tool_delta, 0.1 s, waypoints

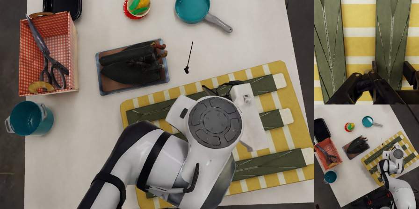R 14 676 30, 0 100 0, 22 0 -97, 46. Camera 784, -17 97 17, 98 18 0

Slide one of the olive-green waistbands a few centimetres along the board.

R467505498500501501459
